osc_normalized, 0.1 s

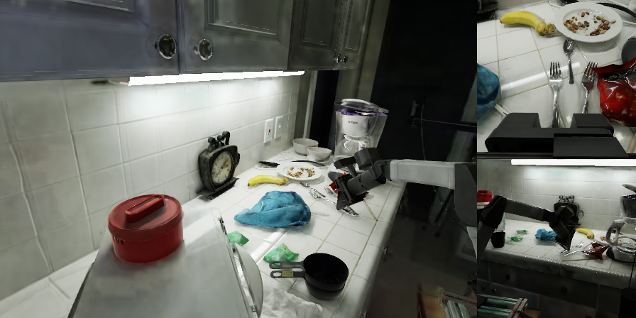R 421 -327 15, 66 -26 -70, -39 -92 -2, 12. Camera 271 577 507, 51 -78 -36, -83 -56 3

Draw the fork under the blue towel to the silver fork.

[0.000, 0.000, 0.000, -0.006, -0.002, 0.003, 1.00]
